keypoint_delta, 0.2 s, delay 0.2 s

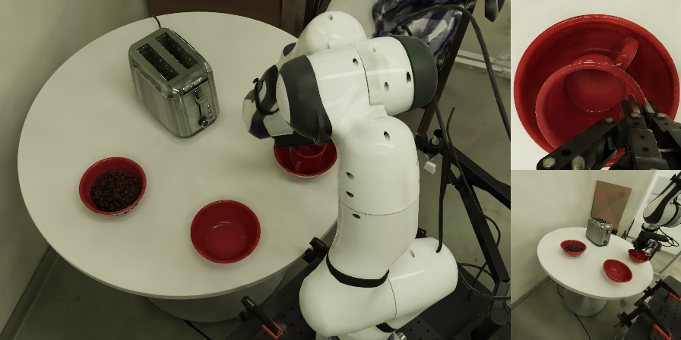R 85 1219 817, 0 100 -1, -99 0 -11, 5. Camera 1295, 0 85 52, 100 1 0

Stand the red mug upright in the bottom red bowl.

R499503505496501501505500501
